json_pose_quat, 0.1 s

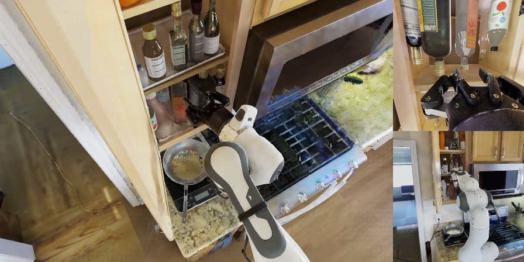R 743 83 758, 92 36 -13, -37 93 0, 56. Camera 259 224 1419, 47 -15 -87, -29 -96 1
{"arm": {"position": [0.743, 0.083, 0.758], "rotation": [0.650, -0.142, 0.737, 0.122], "gripper": 0.056}}

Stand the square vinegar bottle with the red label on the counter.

{"arm": {"position": [0.787, 0.095, 0.759], "rotation": [0.650, -0.136, 0.738, 0.119]}}
